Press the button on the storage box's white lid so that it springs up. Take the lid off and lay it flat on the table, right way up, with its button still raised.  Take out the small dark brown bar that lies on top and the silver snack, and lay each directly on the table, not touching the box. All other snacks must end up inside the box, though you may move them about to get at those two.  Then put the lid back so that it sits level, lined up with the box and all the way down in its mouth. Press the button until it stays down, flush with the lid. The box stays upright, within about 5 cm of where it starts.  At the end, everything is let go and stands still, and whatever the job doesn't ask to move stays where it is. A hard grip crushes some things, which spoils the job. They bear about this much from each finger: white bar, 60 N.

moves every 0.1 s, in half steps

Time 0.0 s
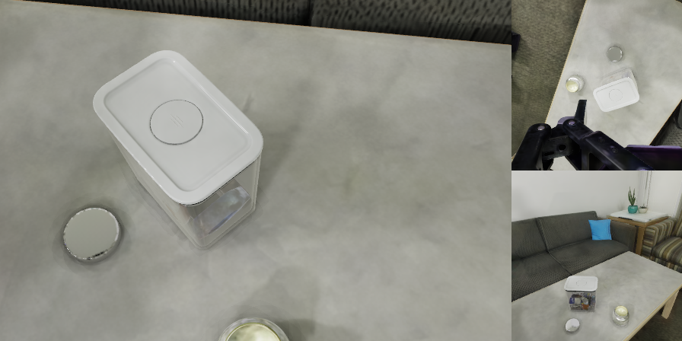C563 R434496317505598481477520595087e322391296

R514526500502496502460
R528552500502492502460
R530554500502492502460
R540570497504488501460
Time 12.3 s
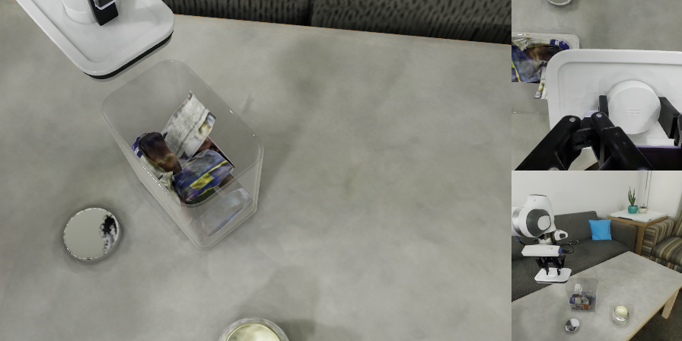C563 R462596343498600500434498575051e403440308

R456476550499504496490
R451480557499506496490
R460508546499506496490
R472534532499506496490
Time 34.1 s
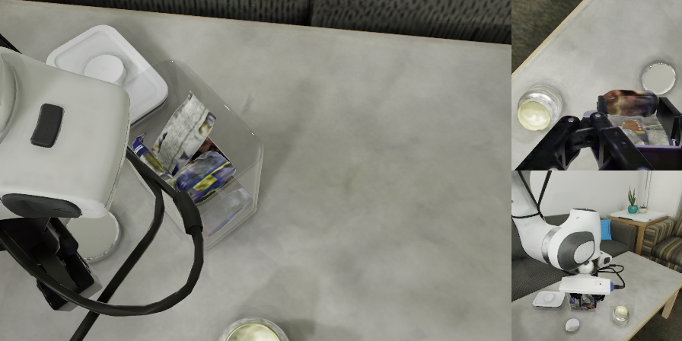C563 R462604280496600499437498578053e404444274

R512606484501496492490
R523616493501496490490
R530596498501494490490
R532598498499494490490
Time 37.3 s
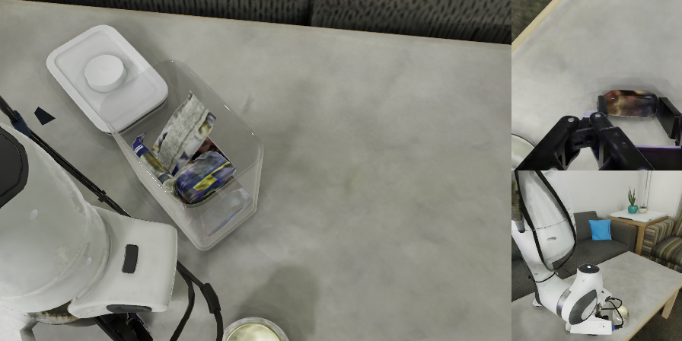C563 R464646278500600500435500576053e409484274

hold
R498500500500502500515
R498500500500502500515
R498500500500500500515
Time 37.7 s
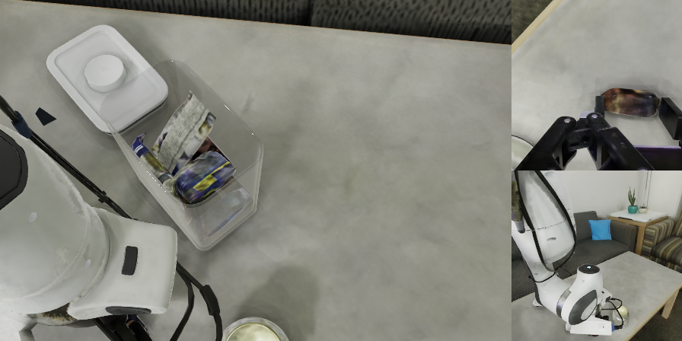C563 R464646278500600500436500577062e409484274

R498500500500500500510
hold
R502494502
R504494501
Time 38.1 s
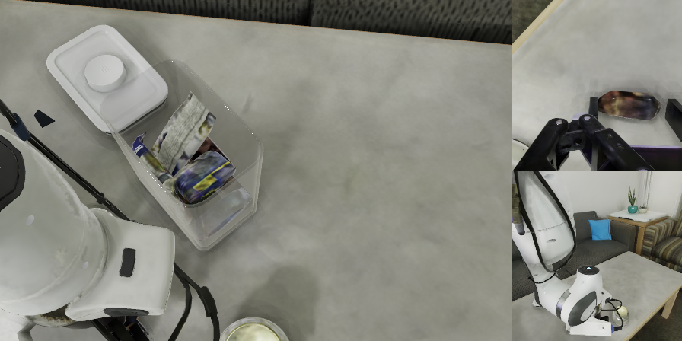C563 R464646278500600500436500577068e409484274

R502494502
R500496502
R498496502
R498496500
R498468500
R498438500
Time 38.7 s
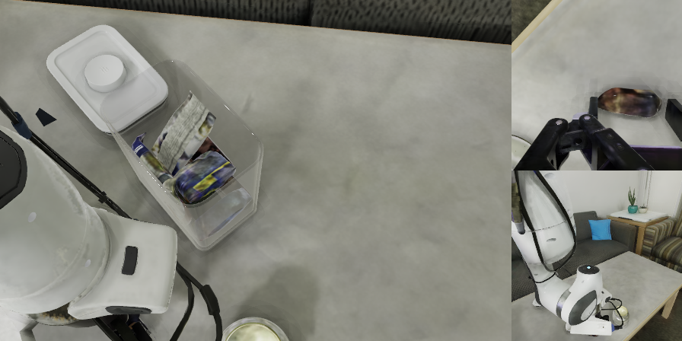C563 R465646278501600500436501577068e409483275

R496396501
R490360501
R484338502
R476326503
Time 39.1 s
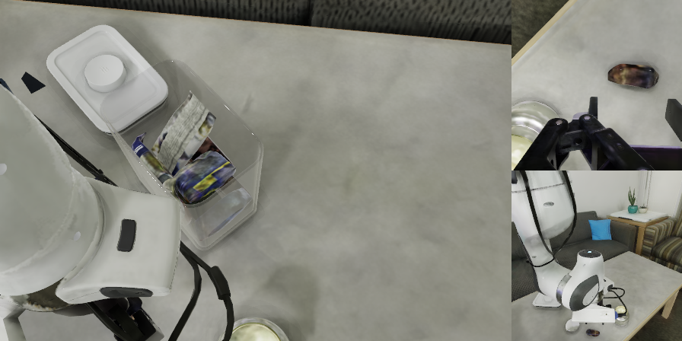C563 R469630278503600500435502576068e409469274

R469324506501502506500
R463328511501504508500
R470350532497496510460
R481370553493488511460
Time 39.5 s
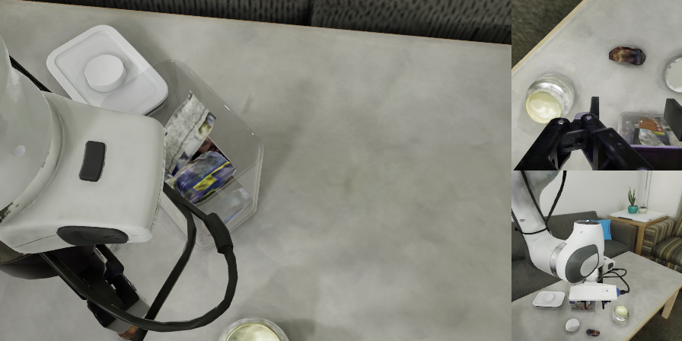C563 R470608279503600499433503575060e407450276

R496410573489478510460
R507444584487472508460
R508472578485472508460
R515488571483472508467
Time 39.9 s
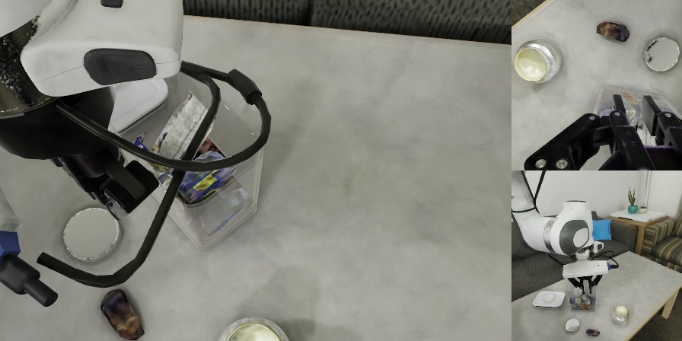C563 R472599293501600495424504565019e405442284

R528494563481470507477
R537494554480472505488
R541500549480472503500
R540508541482474502500
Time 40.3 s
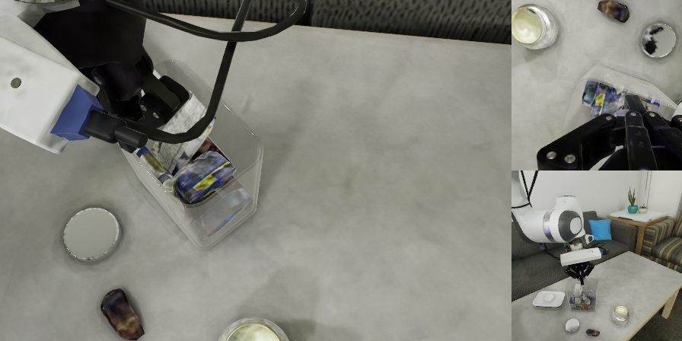C563 R476597305501599489415507552001e406443293

R536514531484476502500
R531518522484480502500
R525516507488484502498
R520522497490490501498
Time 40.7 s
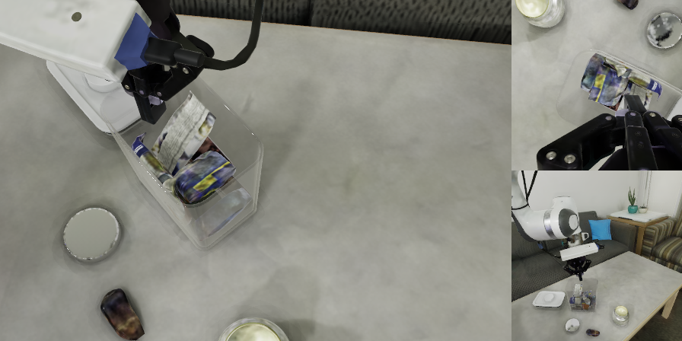C563 R480598311502599485411509544002e407445298

R517526488492494501498
R514530484492496501498
R512530484492496501498
R513530488492496501498
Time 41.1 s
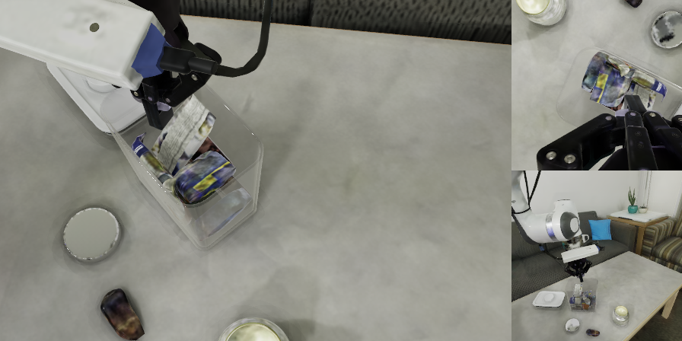C563 R481601311502599484410509543002e408448299

R513528490492496501498
R513524490494496501498
R511518489494496501498
R508514487494496501498
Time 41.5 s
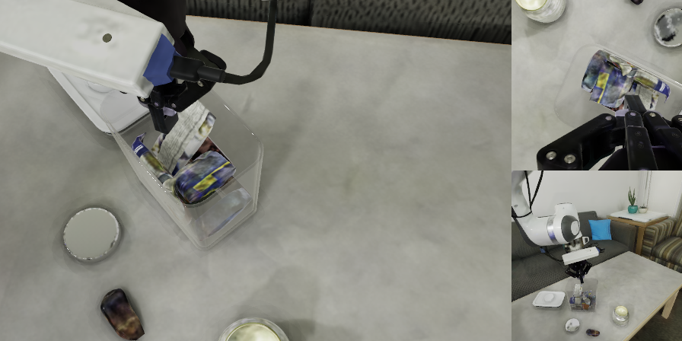C563 R481603312502599484410509543002e409451299

R508510487494496501498
R506506487494496501498
R506506487494496501498
R506506485494496501498
